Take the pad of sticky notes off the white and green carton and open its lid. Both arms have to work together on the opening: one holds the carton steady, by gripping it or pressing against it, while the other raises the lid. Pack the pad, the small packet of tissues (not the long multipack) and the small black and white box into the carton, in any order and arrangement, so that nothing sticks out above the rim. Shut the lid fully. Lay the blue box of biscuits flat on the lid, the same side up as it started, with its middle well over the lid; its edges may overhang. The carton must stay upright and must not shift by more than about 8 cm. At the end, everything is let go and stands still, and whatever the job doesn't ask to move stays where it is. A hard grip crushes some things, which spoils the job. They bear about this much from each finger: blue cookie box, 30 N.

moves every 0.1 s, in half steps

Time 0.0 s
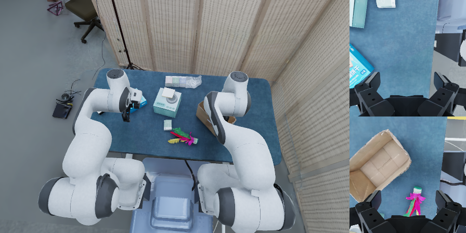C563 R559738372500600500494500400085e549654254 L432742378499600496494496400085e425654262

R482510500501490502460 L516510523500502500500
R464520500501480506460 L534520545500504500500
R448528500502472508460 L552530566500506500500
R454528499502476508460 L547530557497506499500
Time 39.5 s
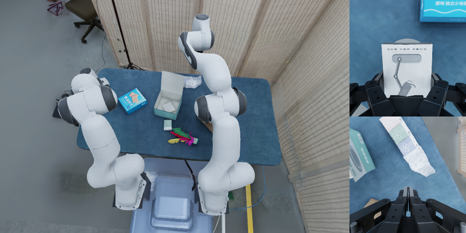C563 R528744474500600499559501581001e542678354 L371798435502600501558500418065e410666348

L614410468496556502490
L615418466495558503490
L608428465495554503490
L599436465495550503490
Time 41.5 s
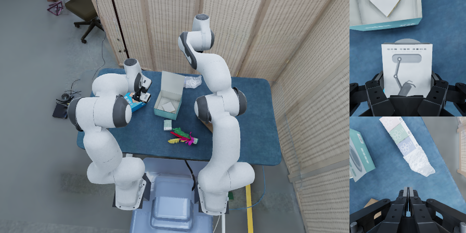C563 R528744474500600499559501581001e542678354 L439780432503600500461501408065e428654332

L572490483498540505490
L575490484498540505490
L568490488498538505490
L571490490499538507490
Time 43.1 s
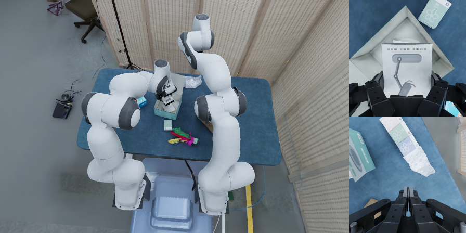C563 R528744474500600499559501581001e542678354 L480779429502600500416502446065e436656335

L515496503497512508490
L513496504497512508490
L514496506499512507490
L512498505498510505490
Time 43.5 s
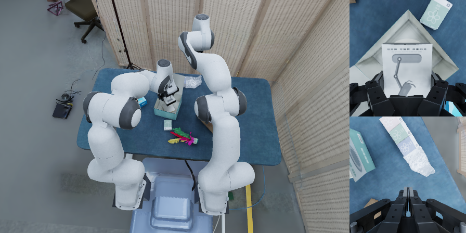C563 R528744474500600499559501581001e542678354 L484779429502600500413502450065e437657336

L505498504498508505490
L498498505498506505490
L496496505498504505490
L496496505498504505490
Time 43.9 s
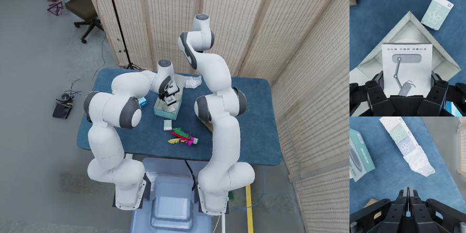C563 R528744474500600499559501581001e542678354 L485779429502600500412502452065e437657337

L496496505498504505490
L496496505498502505490
L497498504
hold
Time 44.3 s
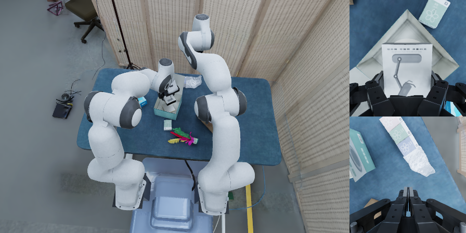C563 R528744474500600499559501581001e542678354 L484778430500600499411499453065e437657337

hold
hold
hold
hold
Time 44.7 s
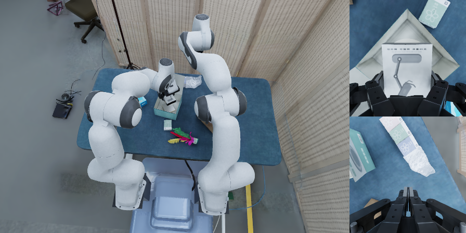C563 R528744474500600499559501581001e542678354 L484778430499600499412499453065e437657338

hold
hold
L500528500
L499558503
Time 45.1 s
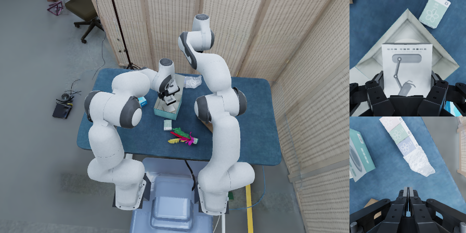C563 R528744474500600499559501581001e542678354 L484779430499600499412499453065e437657338

L501566502
L504584507
L503594510
L501578511
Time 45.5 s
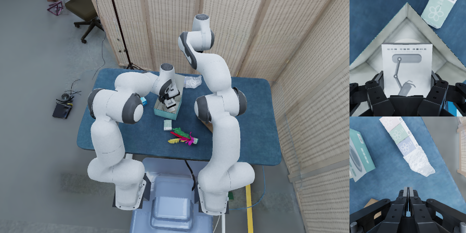C563 R528744474500600499559501581001e542678354 L484790429499600497412497453065e438662344

L501582511
L502586513
L505570513
L505562513
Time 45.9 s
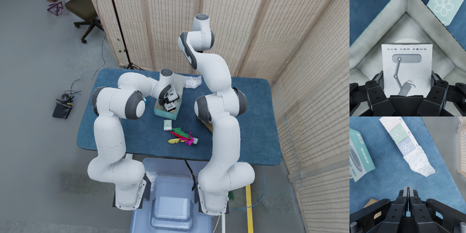C563 R528744474500600499559501581001e542678354 L484802429499600496412497453065e439667350

L505552513
L505540513506500499490
L503532514506500499490
L502520513506500499520
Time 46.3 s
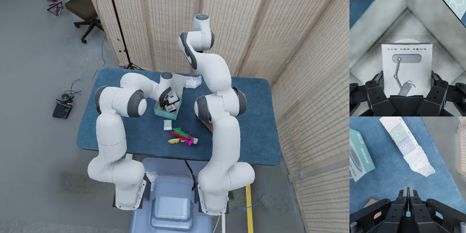C563 R528744474500600499559501581001e542678354 L484808429499600496412498453065e439670353

L502512513506502499520
L501506511506502499520
L501504511504500500514
L498458501504500500506
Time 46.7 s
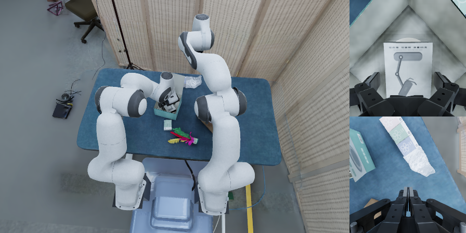C563 R528744474500600499559501581001e542678354 L484808430500600497412498453085e439670353

L494414492
L493370490
L493336481
L493344443500510500491
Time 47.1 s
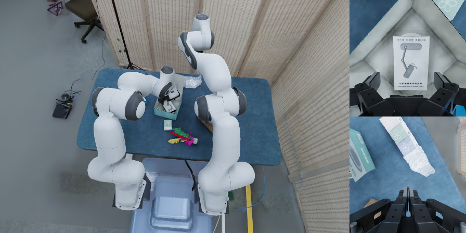C563 R528744474500600499559501581001e542678354 L485793432499600500412499452084e439664347

L490368406499522498491
L486420377497528499494
L483464361495530498500
L479490358495530498500
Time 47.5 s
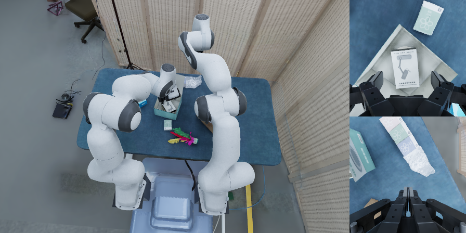C563 R528744474500600499559501581001e542678354 L486780420498600500407498463076e438655333

L479500389496524497500
L480510400500524496500
L482518404502528495500
L486524402502530495500
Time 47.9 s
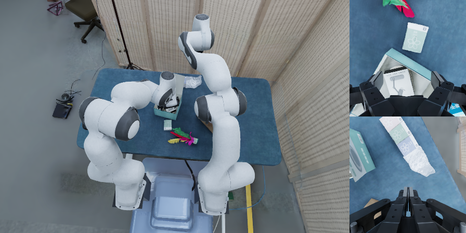C563 R528744474500600499559501581001e542678354 L485782407498600498403497476076e437651325

L486520415503524496500
L486526433503522496500
L487530448503520496500
L488534459503518496500
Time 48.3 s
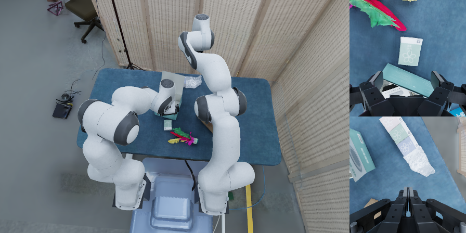C563 R528744474500600499559501581001e542678354 L484786400497600499401497485076e438650321

L489534465501516497500
L492530471501514497500
L494528476501514497500
L496528479503514496500
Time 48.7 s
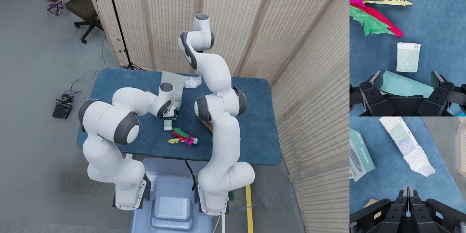C563 R528744474500600499559501581001e542678354 L484789396498600498400498491076e438650322

L496528479501512497500
L494528480501512497500
L494528480501512497500
L494522485502510499500
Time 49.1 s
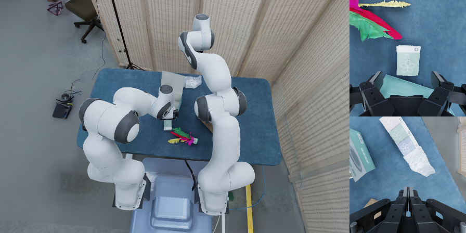C563 R528744474500600499559501581001e542678354 L484792395498600498400498495076e438651323

L495516487502508499500
L496512488
L495510489
L495508489
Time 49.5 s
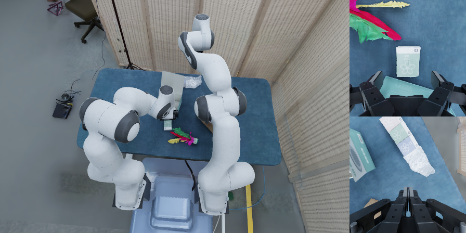C563 R528744474500600499559501581001e542678354 L484793394498600499400498497076e438651324

L495508489
L495508489
L496504493
L496502497
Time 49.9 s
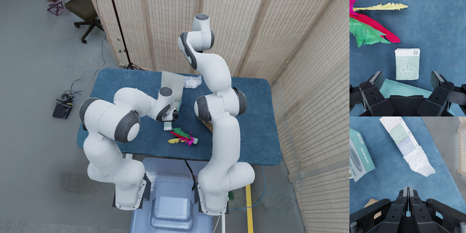C563 R528744474500600499559501581001e542678354 L483794393499600499400499498076e438651324

hold
L498496501
L498496501
L498496501
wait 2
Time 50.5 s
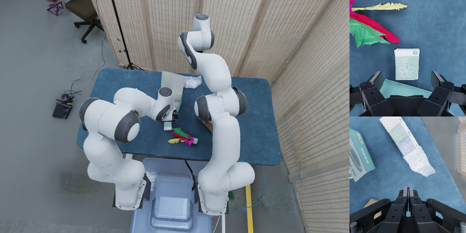C563 R528744474500600499559501581001e542678354 L483794393499600499400499499076e438651323

hold
hold
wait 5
L501530502
L505552504
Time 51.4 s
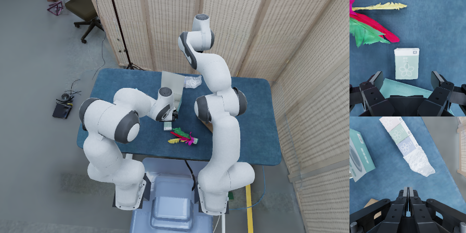C563 R528744474500600499559501581001e542678354 L483794393499600500400499499076e438651324

L505560506
L508570507
L511568508
L512562510
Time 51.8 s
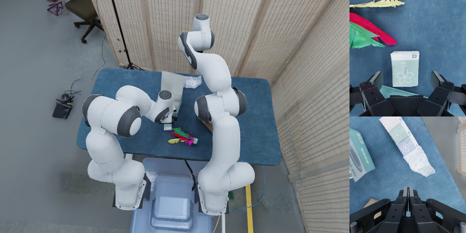C563 R528744474500600499559501581001e542678354 L482801393498600499400498499076e439653329

L513552512
L512544514
L513538516
L513534516
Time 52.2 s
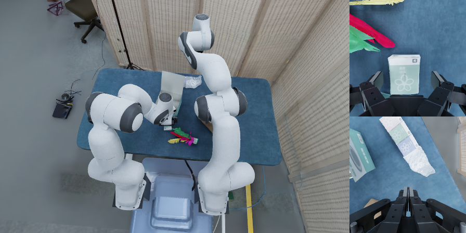C563 R528744474500600499559501581001e542678354 L482806392498600499400498499076e439656334

L512534514
L512534514
L512534514
L512530514
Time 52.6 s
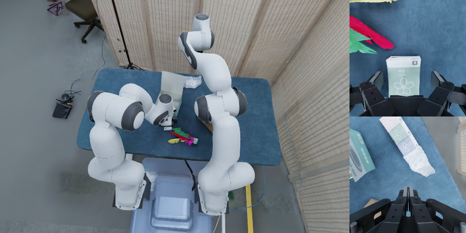C563 R528744474500600499559501581001e542678354 L482809392498600499400498499076e440657336

L513524516
L513518516
L513516516
L513514516
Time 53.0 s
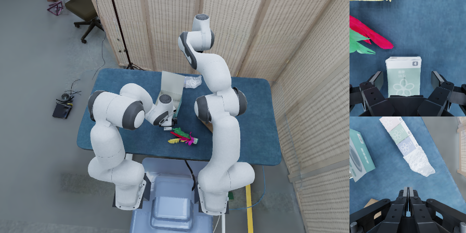C563 R528744474500600499559501581001e542678354 L482810392498600499400498499076e440658337

L512514514
L511514512
L509512509
L505508504
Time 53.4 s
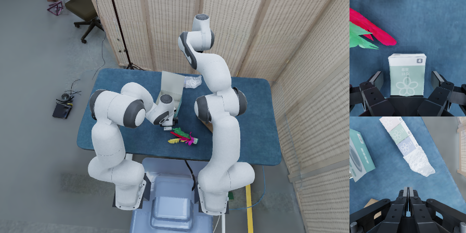C563 R528744474500600499559501581001e542678354 L483811393499600499400499498076e441659339

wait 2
L497494499
L497494499
L497494499
L497494499
L497494499
L497494499
L497494499
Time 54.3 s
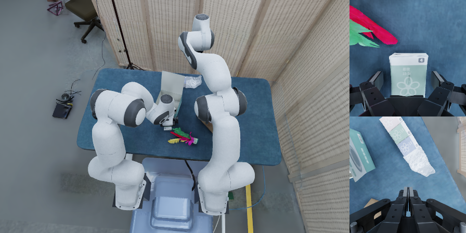C563 R528744474500600499559501581001e542678354 L484812394499600499400499498076e441660340

L497494499
L498496496
L498498496
L497500495
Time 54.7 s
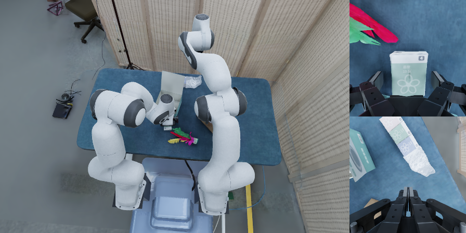C563 R528744474500600499559501581001e542678354 L484812394499600500400499498076e441659340

L496500493
L496500493
L497500495
hold
hold
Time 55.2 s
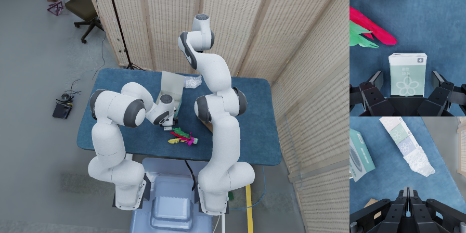C563 R528744474500600499559501581001e542678354 L483812394499600499400499498076e441659340

hold
L500500500500500500460
L500502500500500500460
L500502500499500498460
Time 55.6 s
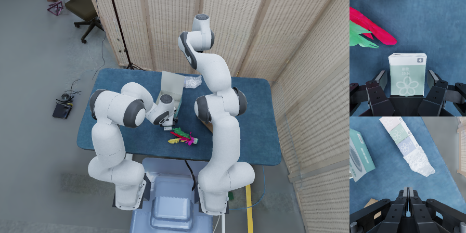C563 R528744474500600499559501581001e542678354 L483812394499600500400499498060e441659340

L500502500499500498460
L500502500499500498460
L502502499499500498460
L499466498499500498460
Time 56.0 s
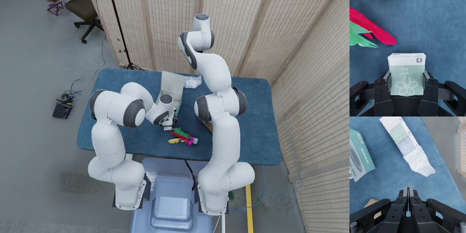C563 R528744474500600499559501581001e542678354 L483811394499600500400499498044e441659340

L498424501499502498460
L477384503500498500460
L455352505501492502490
L433340514502488504490
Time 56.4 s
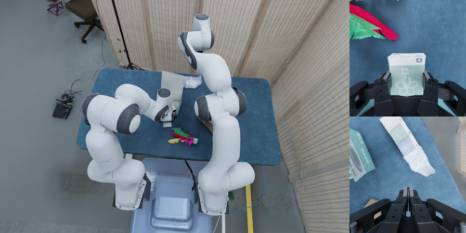C563 R528744474500600499559501581001e542678354 L481798396500600498400500495044e437653329

L422340520502486504490
L439378543504488503490
L461418560503488501490
L483452576500488500490
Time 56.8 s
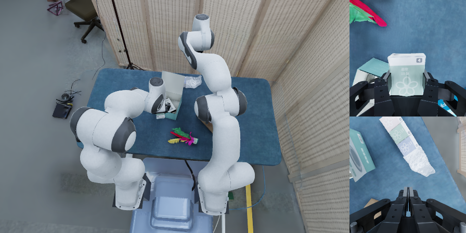C563 R528744474500600499559501581001e542678354 L471779402498600501401498489044e435648313

L499480564496490497490
L518496574495490498490
L532506585495490498490
L542510595496490500490
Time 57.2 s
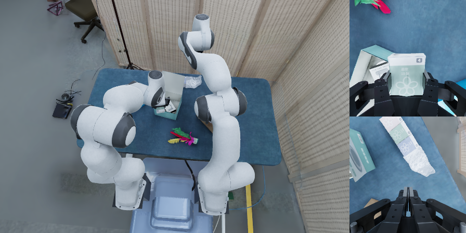C563 R528744474500600499559501581001e542678354 L472776410499600501401500484044e435649318

L540510587496490500490
L541512580496492500490
L540512569496492500490
L540510560496492502490
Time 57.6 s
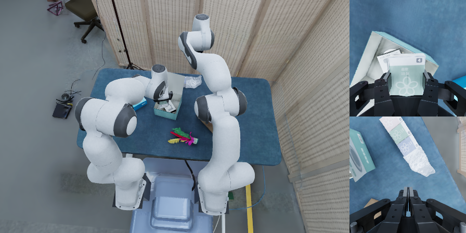C563 R528744474500600499559501581001e542678354 L477777420501600501402501481044e434652327

L536508553496494502490
L533508546497494504490
L527506540497496504490
L524506537497496504490
